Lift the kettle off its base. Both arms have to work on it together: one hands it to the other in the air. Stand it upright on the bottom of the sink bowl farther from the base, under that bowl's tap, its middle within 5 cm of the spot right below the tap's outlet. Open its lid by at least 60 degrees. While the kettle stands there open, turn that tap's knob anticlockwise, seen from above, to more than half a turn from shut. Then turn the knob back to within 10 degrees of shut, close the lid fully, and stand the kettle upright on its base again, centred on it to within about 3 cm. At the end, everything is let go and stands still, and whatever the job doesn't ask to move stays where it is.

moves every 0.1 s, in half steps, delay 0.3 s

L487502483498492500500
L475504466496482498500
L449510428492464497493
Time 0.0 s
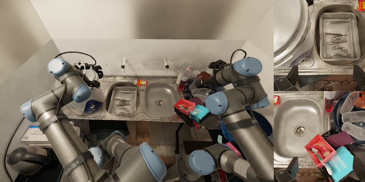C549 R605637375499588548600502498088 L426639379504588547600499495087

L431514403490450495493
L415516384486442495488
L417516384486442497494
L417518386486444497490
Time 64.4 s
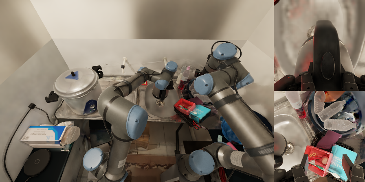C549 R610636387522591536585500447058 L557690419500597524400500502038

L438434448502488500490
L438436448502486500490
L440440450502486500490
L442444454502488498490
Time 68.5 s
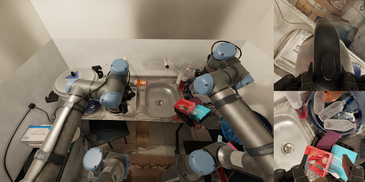C549 R610636387522591536585500447058 L470648359485597520421500438038

L405492461498474500490
L405492461498474498490
L403494463500474498490
L403494463500474498490
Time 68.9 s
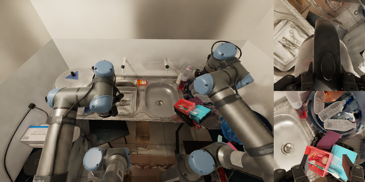C549 R610636387522591536585500447058 L453646352482597517432500427038

L405496463500474500490
L405494463500474500490
L405494463500474500490
L405494461498474500490
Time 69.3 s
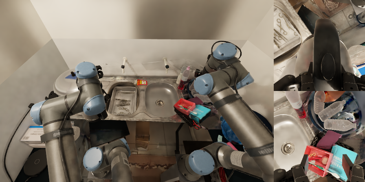C549 R610636387522591536585500447058 L436644345480597514445501416038

L405496461498474498490
L407496459500476498490
L407494457502476500490
L408494455500478500490
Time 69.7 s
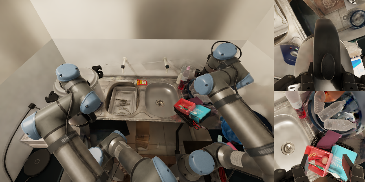C549 R610636387522591536585500447058 L418643338477597510459500409038

L408496455500478500490
L408496453500480498490
L410496448500482500490
L412496446500484498490
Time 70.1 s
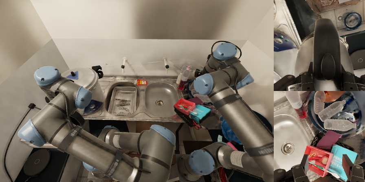C549 R610636387522591536585500447058 L402642330476597507473500404038

L412496446500484500490
L412498444502486500490
L413498440502486500490
L415498436502488500490
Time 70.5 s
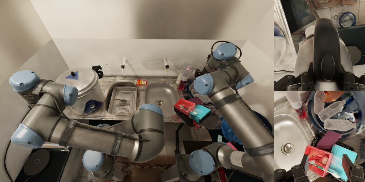C549 R610636387522591536585500447058 L386642321476597504484500401038

L417498436500488500490
L417500436500490500490
L419500436500490500490
L419504434502492500490
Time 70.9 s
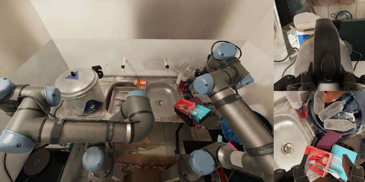C549 R610636387522591536585500447058 L371641310475597502493500400038

L419510436500492500490
L421526438500492500490
L426540443500492500490
L440566454502492500490
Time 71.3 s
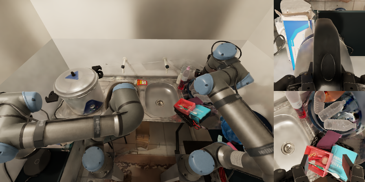C549 R610636387522591536585500447058 L357642298475597500498500400038

L451582465502494498490
L471598482
L479600490
L490604499
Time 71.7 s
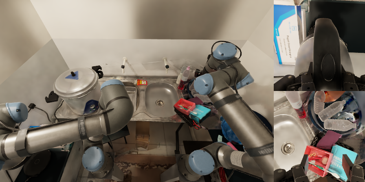C549 R610636387522591536585500447058 L345650289475597499503500400038

L492602501
L494594502
L494586502
L496560502
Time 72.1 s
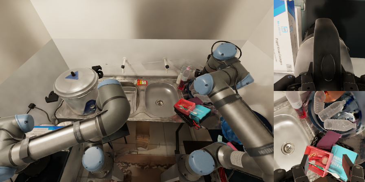C549 R610636387522591536585500447058 L341667287476597499504500400038

L498542502
L498518500
L498510500
hold
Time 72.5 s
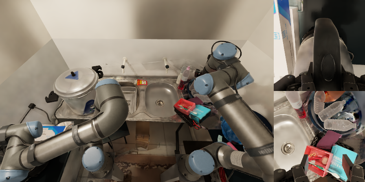C549 R610636387522591536585500447058 L341681287476597499504500400038

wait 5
L496520502
L494538502500500502490
L492556505
L492556505500500504490
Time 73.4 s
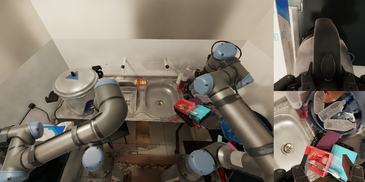C549 R610636387522591536585500447058 L340683287476597499504500400038

L492552505
L492546505
L496530502
L498520502
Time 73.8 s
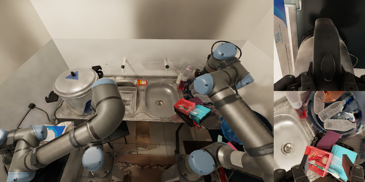C549 R610636387522591536585500447058 L339692287474597499504500400038

L500510500
L500512500
L502512500
L502512500
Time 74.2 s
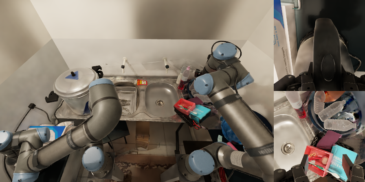C549 R610636387522591536585500447058 L338697288474597499504500400038

L502508500
L502508502
L504506502
L504506502
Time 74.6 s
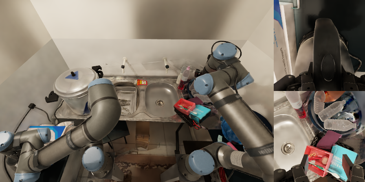C549 R610636387522591536585500447058 L338698288473596499504500400038

L504506502
L504506502
L504506502
L504506502
L504506502
L504506502
L504506500
L504506500
L504506502
L504506502500500500524
L504506502500500500524
L504506500500500500524
L502500500500500500517
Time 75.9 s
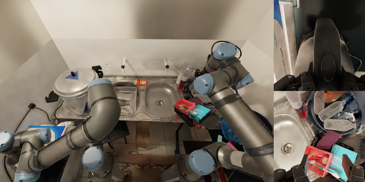C549 R610636387522591536585500447058 L338698288473596499504500400038

L500500500500500500505
hold
hold
hold
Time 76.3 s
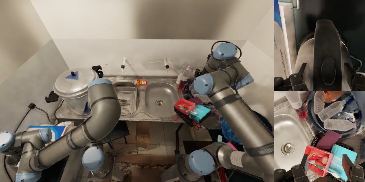C549 R610636387522591536585500447058 L338699288473596499504500400062

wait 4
L504478500
L508454499500500498500
L512436499
L510436499500500496500
L502428500502500494500
L494420498501500490500
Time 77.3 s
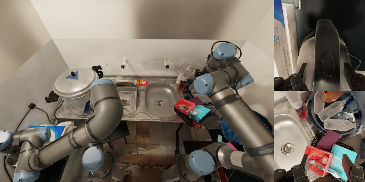C549 R610636387522591536585500447058 L339694288474596499504500400062

L486412499501500488500
L484412499499500486500
L488442499499500490500
L496476498
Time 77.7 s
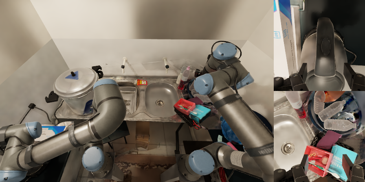C549 R610636387522591536585500447058 L339681288478597500504501400062

hold
hold
hold
hold
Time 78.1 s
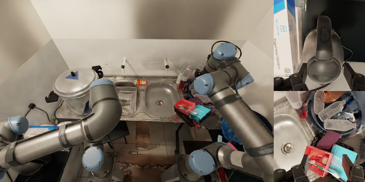C549 R610636387522591536585500447058 L337671288483598499504500400062

hold
hold
hold
hold
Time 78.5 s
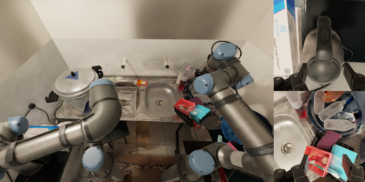C549 R610636387522591536585500447058 L337672288483598499504500400062

hold
hold
hold
hold
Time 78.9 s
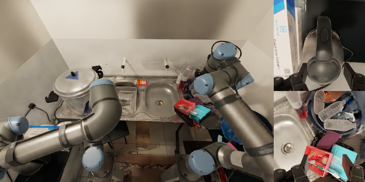C549 R610636387522591536585500447058 L337672288483599499504500400062

hold
hold
hold
hold
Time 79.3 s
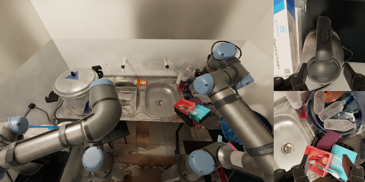C549 R610636387522591536585500447058 L337672288483599499504500400062

done
